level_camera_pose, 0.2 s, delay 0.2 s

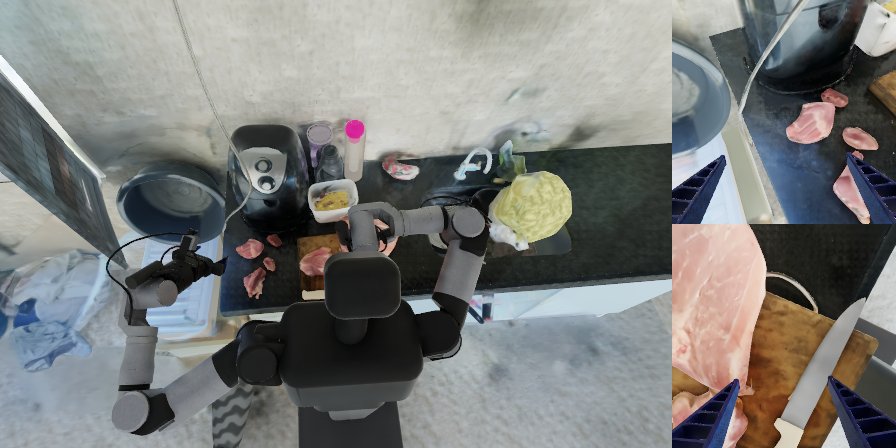R 97 1086 491, 17 98 14, 50 4 -86, 76. L -404 1041 510, 27 58 76, 94 0 -34, 103. Camera 1222, 0 86 51, 100 1 0
R524772373517598514550504414076 L399760378527558576594500466103

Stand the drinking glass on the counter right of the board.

R550771386518596523572503431076
